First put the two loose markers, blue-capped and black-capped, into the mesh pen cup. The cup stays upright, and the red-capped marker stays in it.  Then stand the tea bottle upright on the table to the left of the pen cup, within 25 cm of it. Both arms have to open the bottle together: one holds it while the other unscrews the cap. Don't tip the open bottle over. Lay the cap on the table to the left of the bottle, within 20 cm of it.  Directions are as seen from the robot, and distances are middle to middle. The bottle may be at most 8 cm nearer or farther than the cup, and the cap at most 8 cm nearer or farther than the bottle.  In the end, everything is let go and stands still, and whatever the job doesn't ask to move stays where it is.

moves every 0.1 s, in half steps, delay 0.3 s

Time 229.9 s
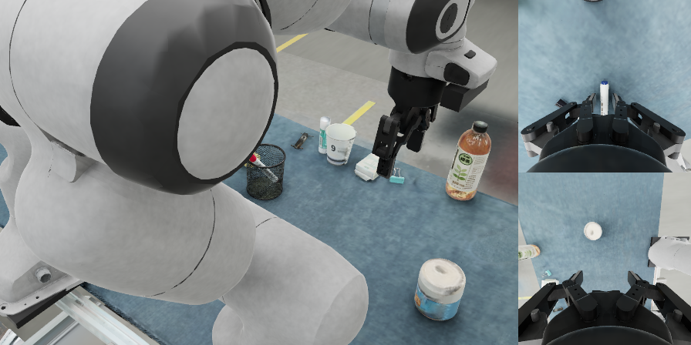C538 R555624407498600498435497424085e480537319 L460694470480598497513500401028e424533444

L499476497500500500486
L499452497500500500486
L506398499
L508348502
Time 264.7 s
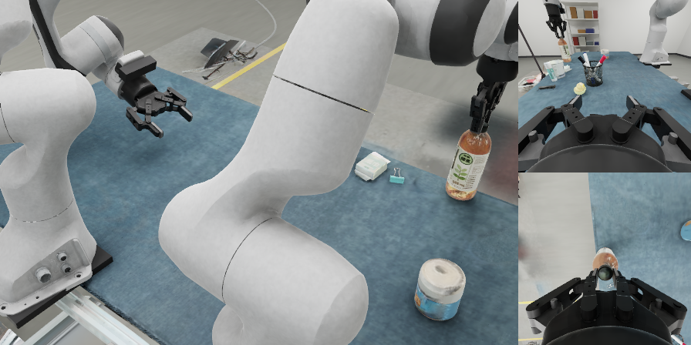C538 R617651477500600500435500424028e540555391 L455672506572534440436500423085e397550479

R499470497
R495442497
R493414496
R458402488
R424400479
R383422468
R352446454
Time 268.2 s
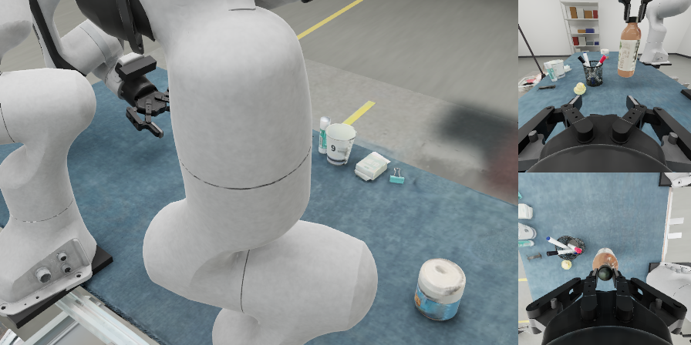C538 R476637462500600499435499424028e494531353 L455672506572534440436500423085e397550479

R473526631
R477540599
R486538562
R491528537
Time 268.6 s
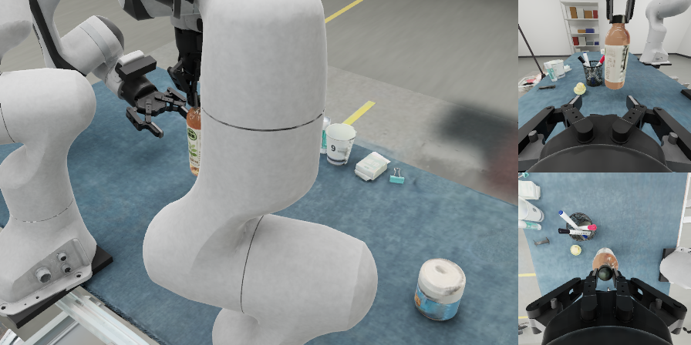C538 R472640483500600500435500424028e500535374 L455672506572534440436500423085e397550479

R496506526
R498490522507498497490
R499480521508498495490
R499478521508498495490
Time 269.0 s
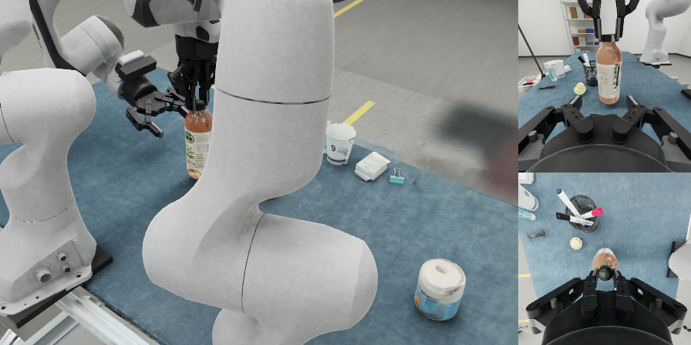C538 R470648490498600497434496425028e503540386 L455672506572534440436500423085e397550479

R500478519508498495490
R501480517508498495490
R503484514507498497490
R504488509
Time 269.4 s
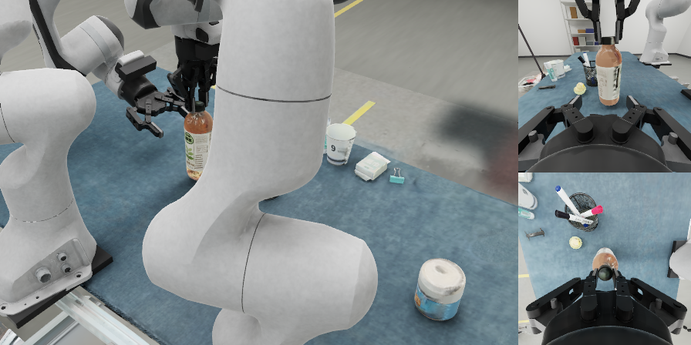C538 R469648491498600497434497425028e503541387 L455672506572534440436500423085e397550479

R502492504
R503496499
hold
R502498497
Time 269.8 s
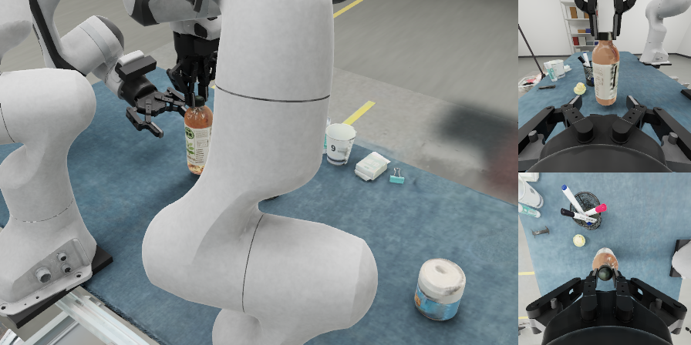C538 R469646493500600499435499424028e502541387 L455672506572534440436500423085e397550479

R502500497
R500500496
R500502496
R500502496
R501502494
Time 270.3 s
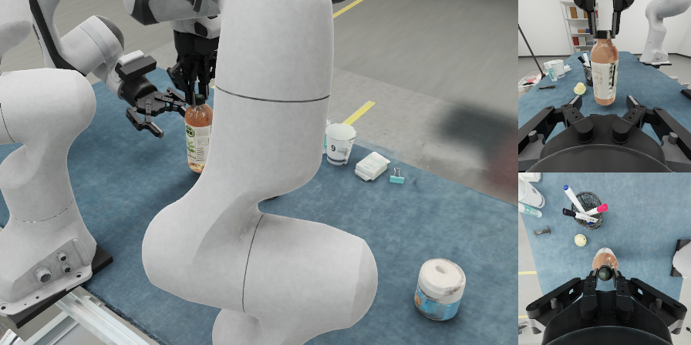C538 R469646494500600500435500424028e502541387 L455672506572534440436500423085e397550479

R500502496
R502502497
hold
hold
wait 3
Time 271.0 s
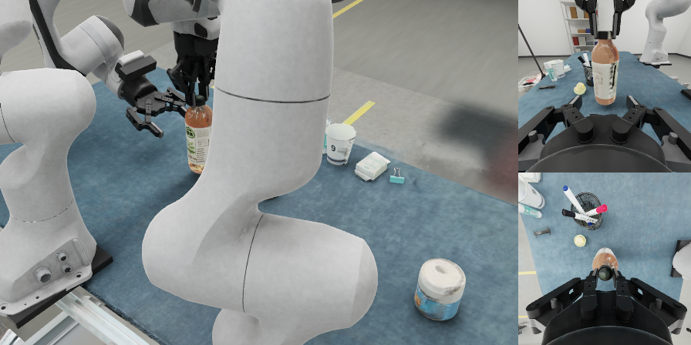C538 R469646493500600500435500424028e502540386 L455672506572534440436500423085e397550479

R500508500 L511504490
R500516500 L520508482
R500526500 L539518463
R499534502 L555526449
R498532503 L566532442
R497528505 L569534441
R496522507 L563532447
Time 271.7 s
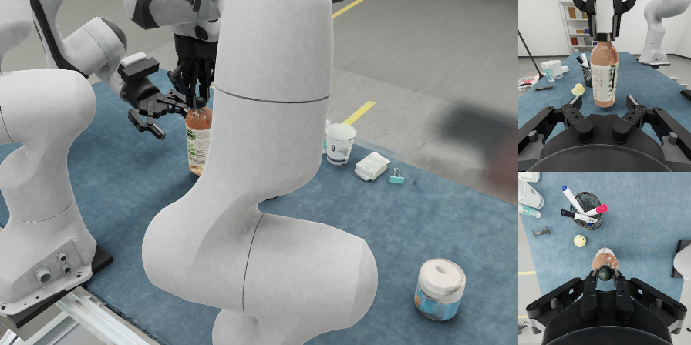C538 R470648493500600500435500424028e502540386 L457673503571533438434499425085e398550480

R495516509 L554528454506496499500
R495512509 L540522466506496499500
R495510509 L531518477506494499500
R495510509 L520512486506494499500
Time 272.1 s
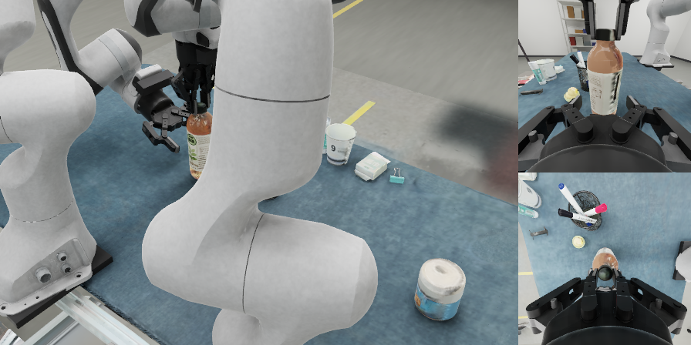C538 R470650492500600500435500424028e502541387 L466677495570533437434498425085e402551481

R495510509 L511508493507494500500
R495510509 L508506495507494500500
R495508509 L507506497508494498500
R498504508 L508506495508494498460
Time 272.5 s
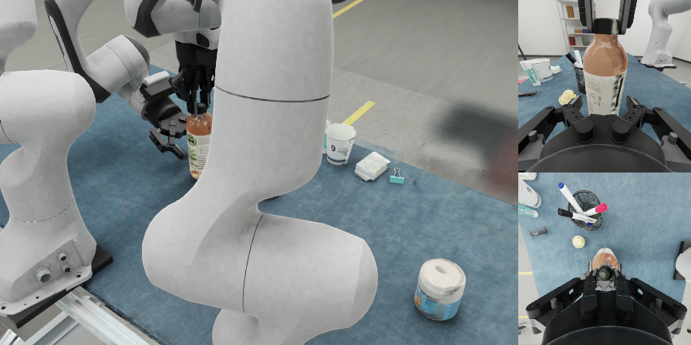C538 R470651492500600500435500424028e502541387 L470678492570532436434497425085e403551481

R498498508 L508504495507494497460
R500500504 L506502494506496499460
L502498497503498499460
L500496500503498499460
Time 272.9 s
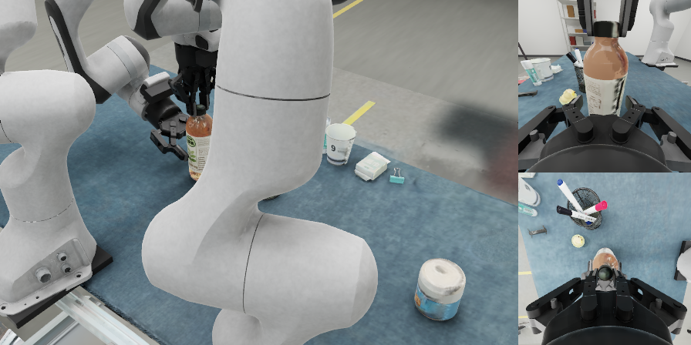C538 R469652493500600500435500424028e503541388 L470679492571533437434498425076e403551481

L499498497502500501460
L499498497502500501460
L499498497500500500460
L499498497500500500460
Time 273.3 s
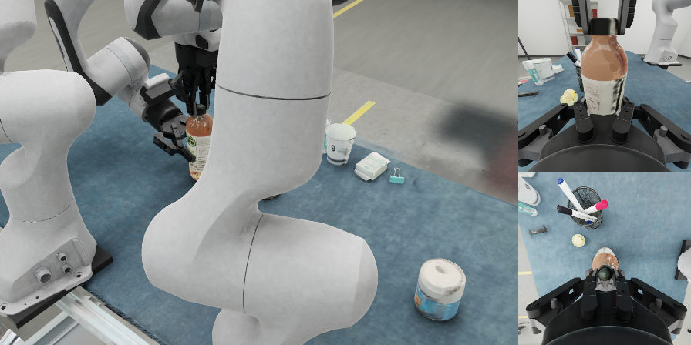C538 R469652493500600501435500424028e503542388 L471680492572534439435500424055e403551481

hold
hold
hold
hold
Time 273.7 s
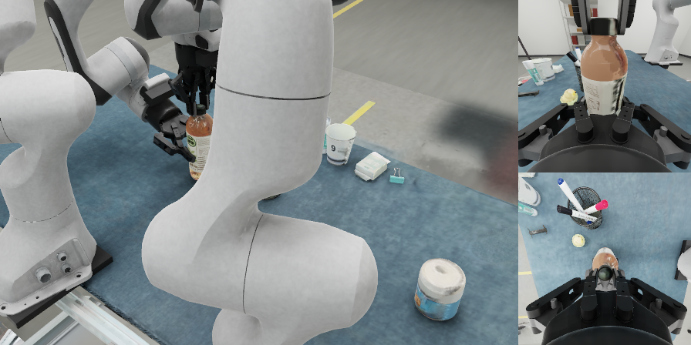C538 R469652493500600500435500424028e503542388 L471680492572534439436500424055e403551481

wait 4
R500500500500476500490
R500500500500452500490
R500500500500410500490
R500500500500380500490
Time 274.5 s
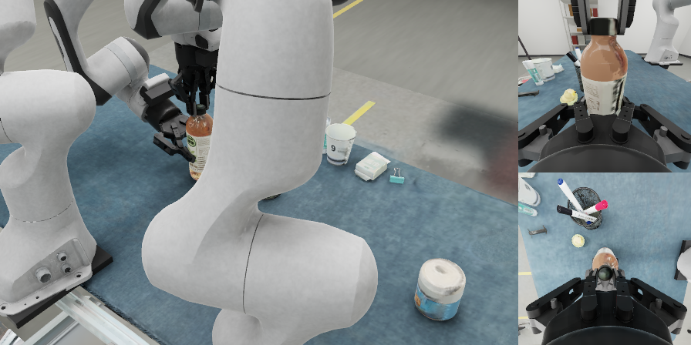C538 R469652493500600500436500423028e503542388 L471680492572534439436500423055e403551480

R502500501500356500490
R502500501500346500490
R501498503500340500490
R502498504500336500490
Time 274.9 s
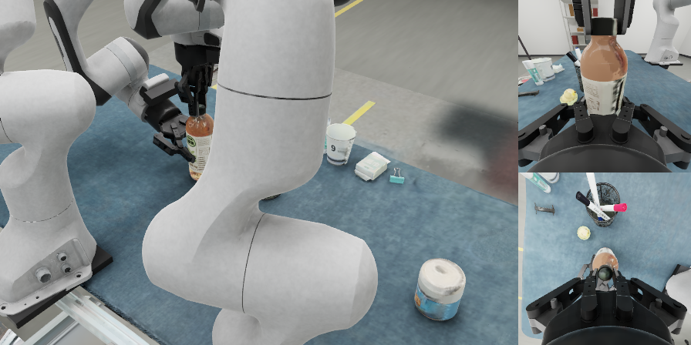C538 R469652493500600500470500404028e503542389 L471680492572534440436500423055e403551480

R502496504502336501490
R501494506502336501490
R501494506502336501490
R501496506502338501490
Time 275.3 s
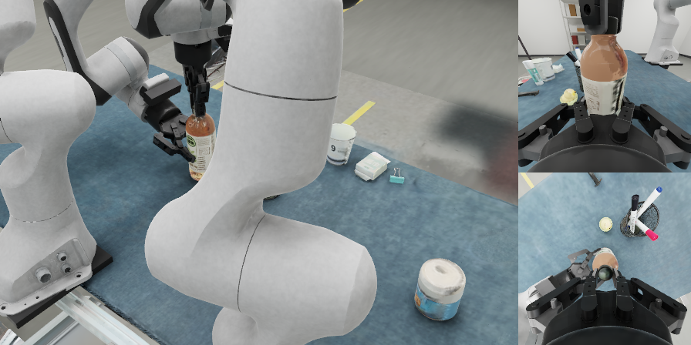C538 R469651493500600499545499411028e506542389 L471679492572534440436500423055e403551480

R501490506502354501490
R501484506501370503490
R500484496497410501490
R501482487496444500490 L501498506
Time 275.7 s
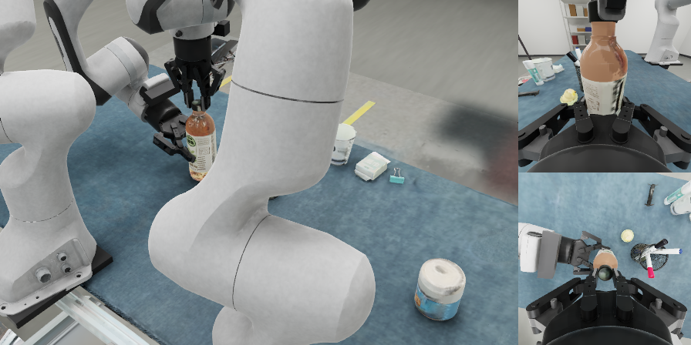C538 R469648493500600500595500469028e508542388 L471679491572534440436500423056e403551480

R499488483495470497490 L500498507
R498494480495480497490 L500498507
R499502476494486499490 L500498507
R501508475494488499490 L500498507
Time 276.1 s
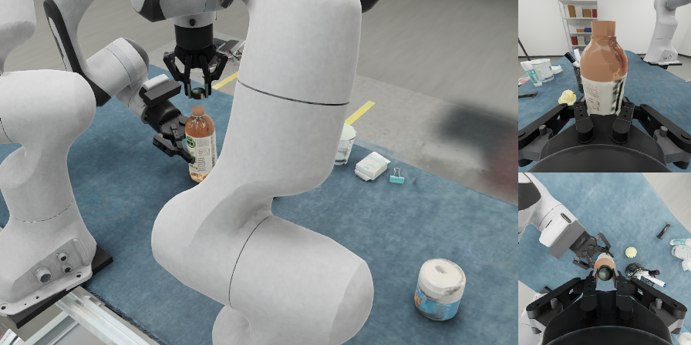C538 R470643496499600502600501509028e510542388 L471679491572534439435500424056e403551480

R502512473494490499490 L500498507
R502514473494490499490 L500498507
R502514473494490499490 L500498504
R501514475496490500490
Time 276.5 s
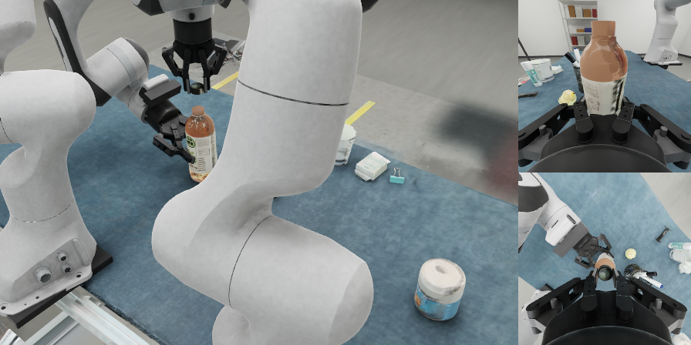C538 R469641496499600502599501512028e510542388 L471679491572534439435500424056e403551480

R500514477497492498490
R500512481
R500510484
R502504492
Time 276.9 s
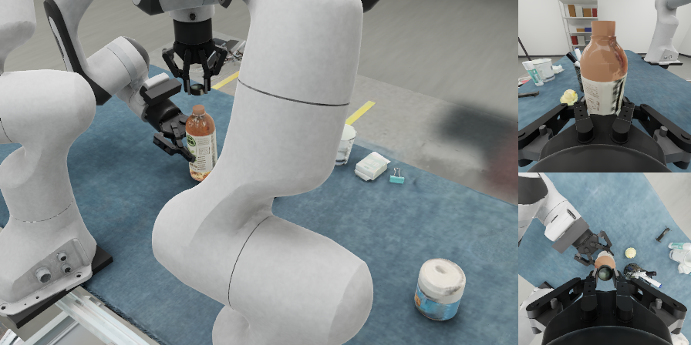C538 R469641495499600501599500515028e510542388 L471679492572534439435500424056e403551480

R504498498
R504496500
R502494501
R501496503
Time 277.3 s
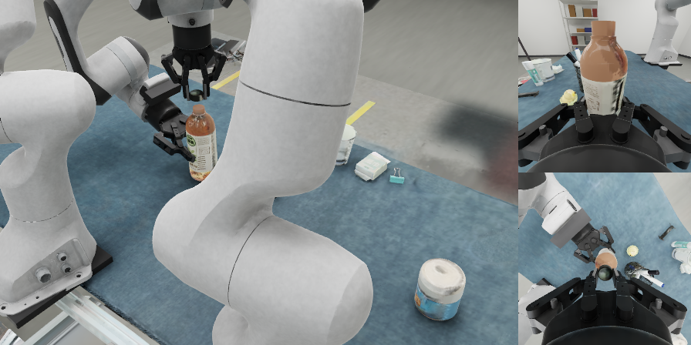C538 R469643493500600499599500517028e510542388 L471679491572534439435500424056e403551480

hold
hold
R498504503
R498504503
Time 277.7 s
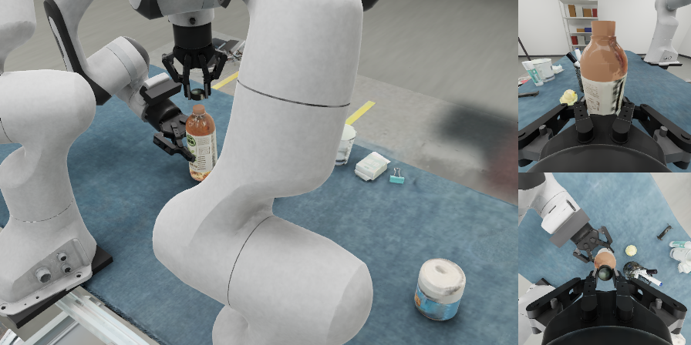C538 R470643493501600500599500517028e510541387 L471679491572534439435500424056e403551480

R498504503
R498502503
hold
hold
hold
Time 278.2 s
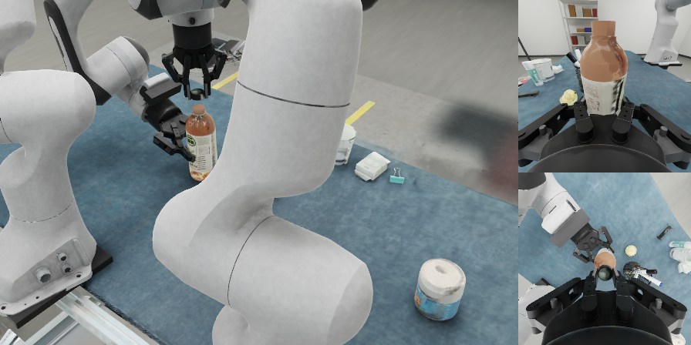C538 R470643493501600500599499517028e510541387 L471679491572534439435500424056e403551480

L500500500500500500530
L500500500500500500530
L500500500500500500530
L499504502502500501522
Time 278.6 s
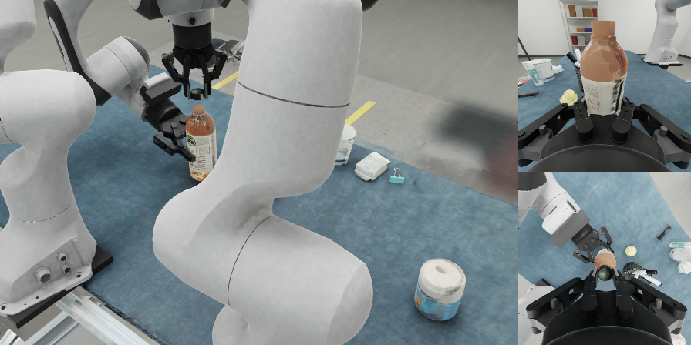C538 R470643493500600500599500517028e510541387 L471679491572534439435500424056e403550480

L498510503501500503513
L499510502
L497512501
L500512500
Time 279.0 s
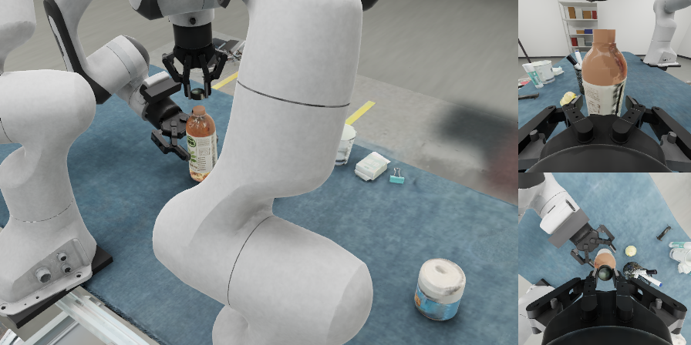C538 R470643493500600500599500517028e510541387 L471678491572533439435500424083e403550480

L500510500
L500510500
L500510500
L503508499
L503506499
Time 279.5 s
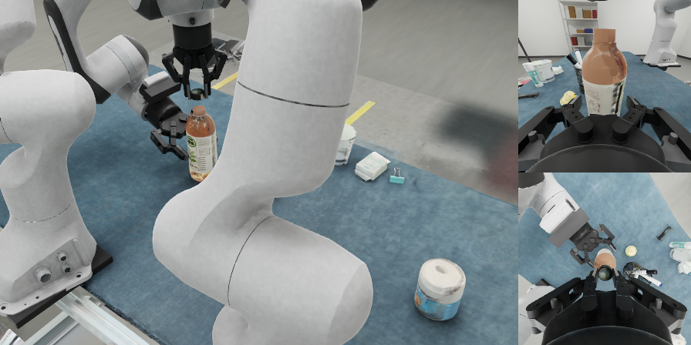C538 R470643493500600500599500517028e510541387 L471678491572533439435499424085e403550480

L503504499
hold
L495496509
L487492513
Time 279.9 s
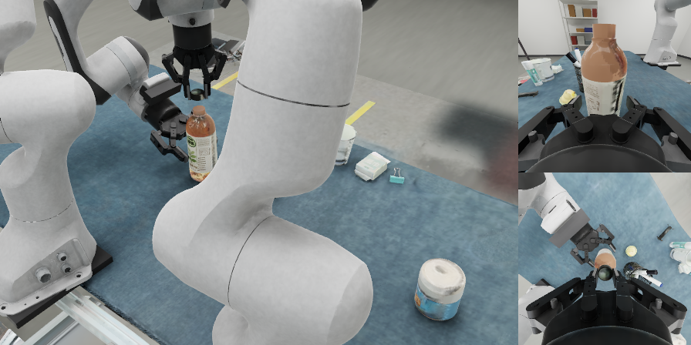C538 R470643493500600500599500517028e510541387 L471679491571534439435499424085e403551480

L472484527
L456476537
L434460554
L416448568
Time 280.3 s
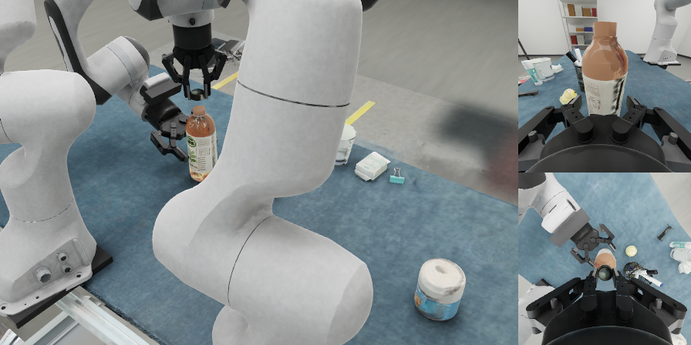C538 R469643493500600500599500517028e510541387 L470680492571535439435499424085e403551481

R484500511 L398436583
R465500523 L385428592
R429500548 L380424596
R400502568 L379422597
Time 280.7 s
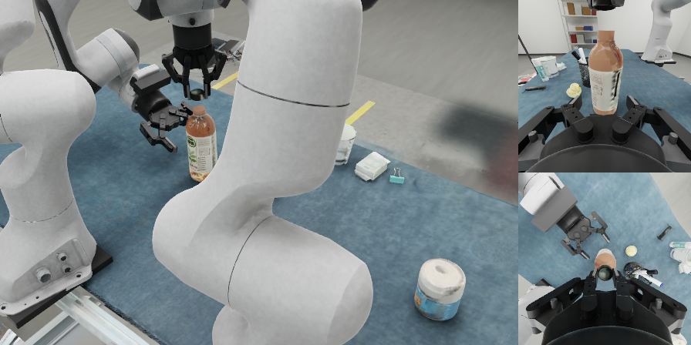C538 R469643493500600500599500516028e510542388 L461677500571535439435499424085e400551481

R384522582 L382422597
R383542588 L384426598
R411586577 L386430599
R440622564 L386436599496500495500
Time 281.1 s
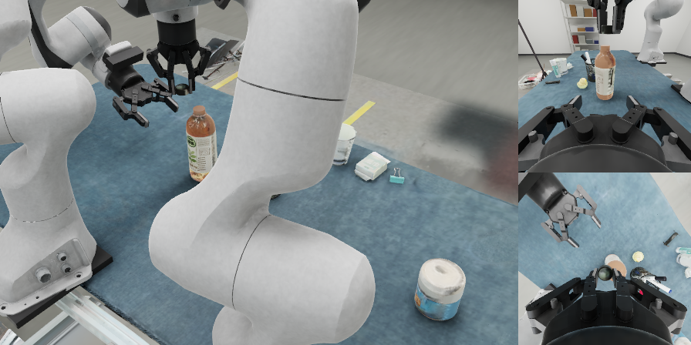C538 R458642498499600502599501516028e508545393 L443668515571536440435500424085e394551480

R476650544 L389442596496500495500
R496660533 L390446595496502495500
R505660526 L414456576494502494500
R505656522 L436466559494502494500
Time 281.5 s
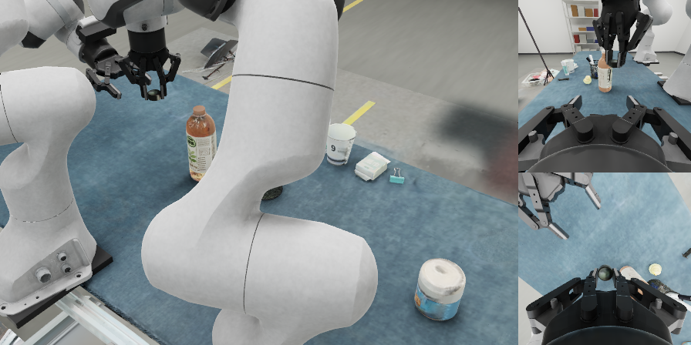C538 R443654506499600500599501517028e502557407 L426658529571537440436500423085e388554481

R505630519 L465480535494504494500
R500604519 L483488516494504494500
R500574519 L493490503496504495500
R501554522 L497488498496502495500
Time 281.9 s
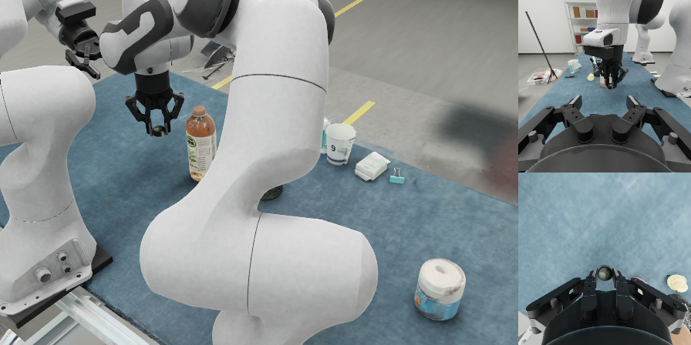C538 R443679508499600498599501516028e501569415 L413653541572537441437500423085e383559485

R504532521 L499486494496502495500
R504520521 L499484494
R505508519 L499488497
R503500518 L498492499
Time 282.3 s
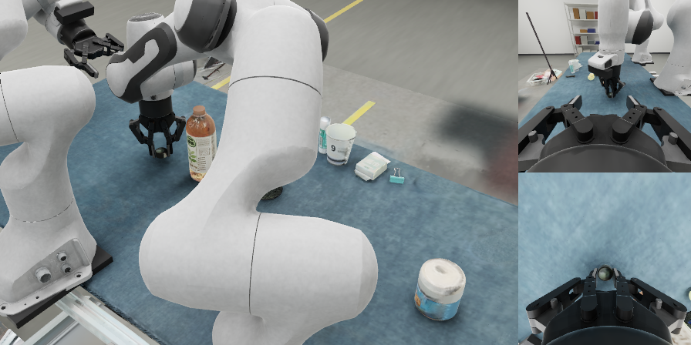C538 R443693508499600498599501516028e500576419 L412653542572536440436499423085e382562487

R504496517506498499522
R504496517506498499522
R505496515504498498522
R505498515504498498516
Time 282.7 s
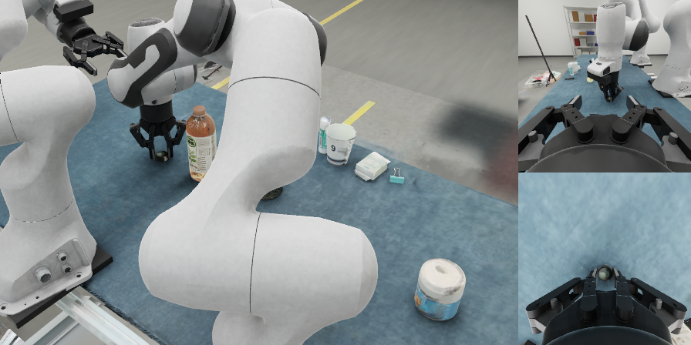C538 R443695508499600498599501516028e500578420 L412651542571534439435499424085e382562487

R504498512504500498507
R502500508
hold
hold
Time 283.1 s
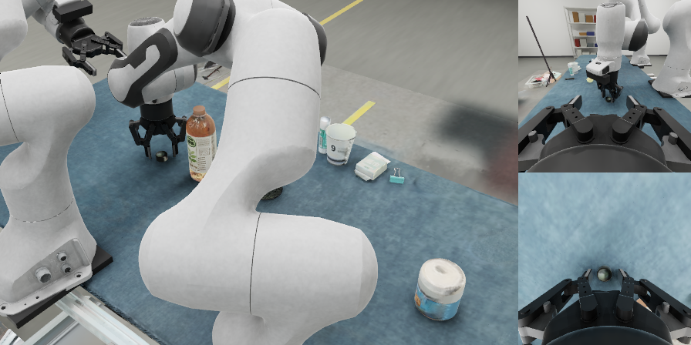C538 R443694509500600499599500517050e500578420 L411651542572534439435499424085e382563487

hold
hold
hold
hold
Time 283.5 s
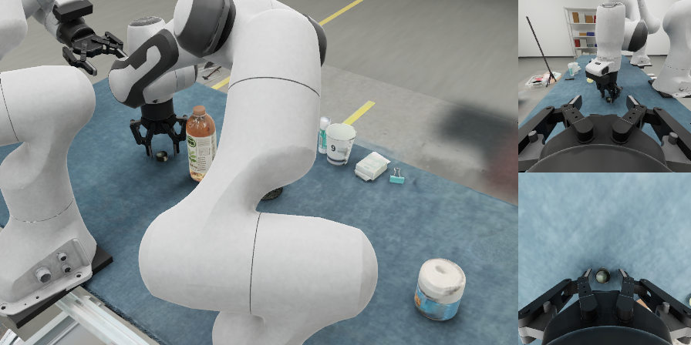C538 R443694510500600500599500516050e500578420 L412651542572533439435499424085e382563487

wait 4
R501480498
R501462498
R501426498
R506396494
R512372488
R515360483494500499500
R514376478494500499500
R513398475491498499500
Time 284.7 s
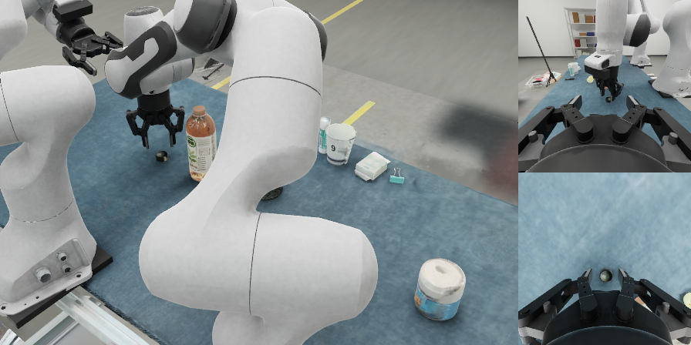C538 R441687513499600503599500516050e500575419 L412651542572533439435499424085e382563487

R512438472491496499500
R511470471491496499500
R510490473490496501500
R508498472490496501500
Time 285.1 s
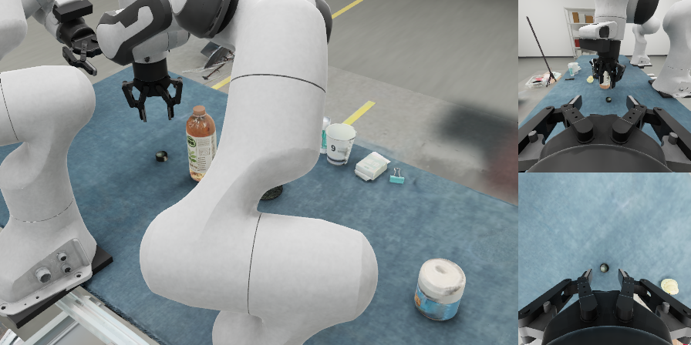C538 R442669514500600504599499515050e500568415 L412651542572533439435499424085e382563487

R507498474492496502500
R507498474492496502500
R506496478493496500500
R508494484
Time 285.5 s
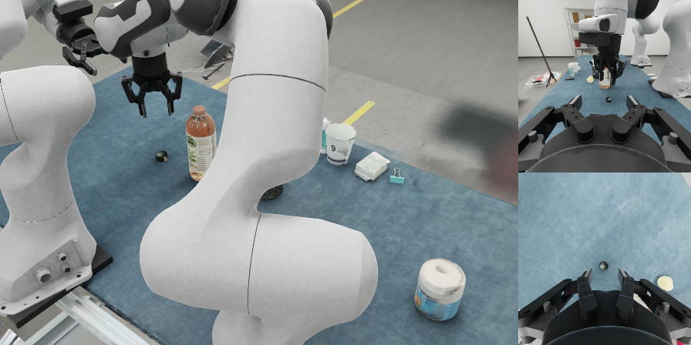C538 R442667513501600503599499515050e500566414 L412651542572533439435499424085e382563487

R506492490
R504492493
R502496497
hold
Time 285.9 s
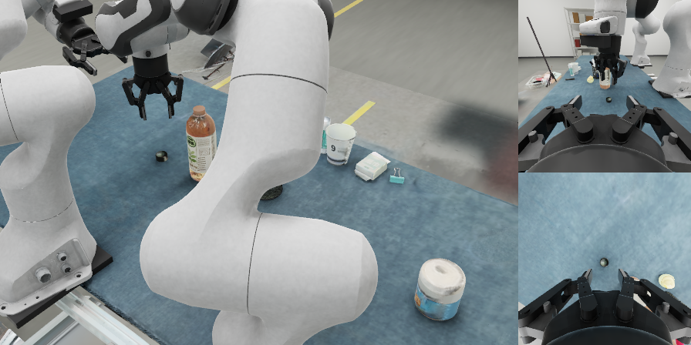C538 R443667511500600499599500516050e501566413 L412651542572533439435500424085e382563487

hold
hold
R501502503
R501502503
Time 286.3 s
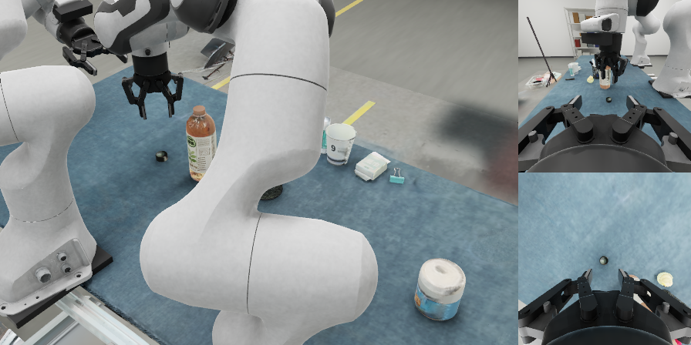C538 R443666510500600499599500517050e501565413 L412651542572533439435500424085e382563487

R500502504
hold
hold
R498502503
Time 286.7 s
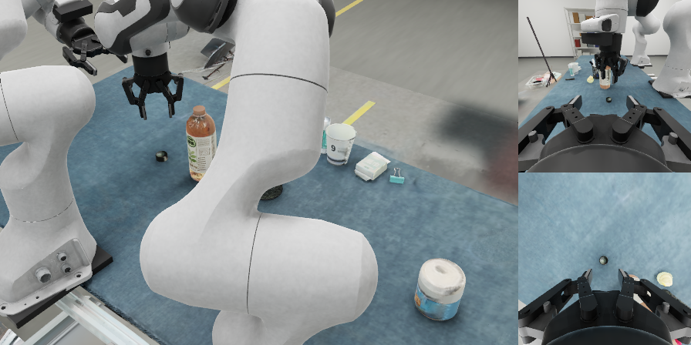C538 R443666510500600499599500517050e501565413 L412651542572533439435500424085e382563487

R498500503
R498500503
R498500503
R498500503
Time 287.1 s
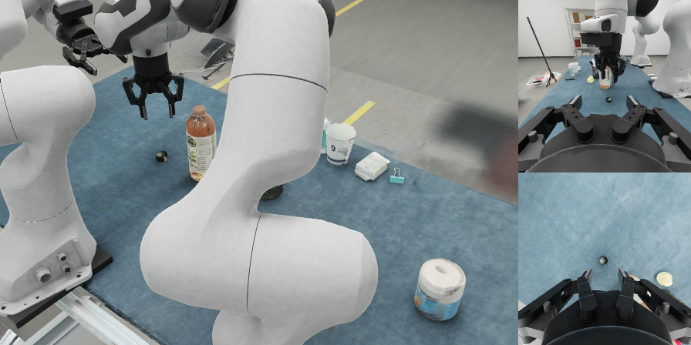C538 R443667510501600499599500517050e501565413 L412651542572533439435500424085e382563487

R498500503
R498500503
R498500503
R498500503
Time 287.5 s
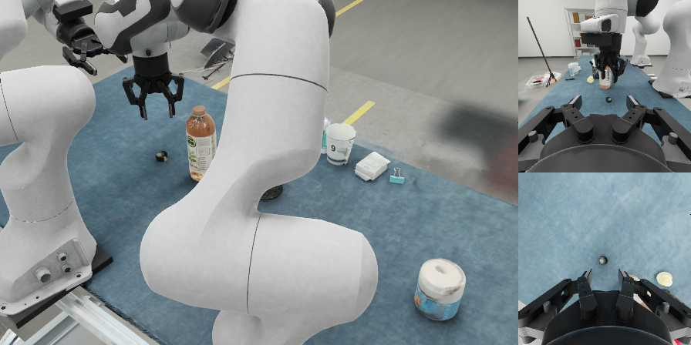C538 R443667510501600499599500517050e501565413 L412651542572533439435500424085e382563487

R498500503
R498500503
R498500503
done
